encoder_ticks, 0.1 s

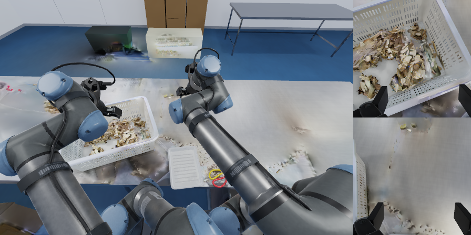R joints -61 -80 -104 -56 85 18, 544 -87 383, 48 16 -86, 18 -98 -8, 88. L joints -44 -54 -112 -86 71 40, 370 276 408, 44 -2 -90, 2 -100 3, 88. Camera -67 -30 923, 65 1 -76, 2 -100 1
1353,1139,861,1413,3012,2249,88,1547,1428,779,1074,2857,2507,88

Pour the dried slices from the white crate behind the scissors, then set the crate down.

1409,1003,902,1511,3024,2267,88,1547,1428,779,1074,2857,2507,88
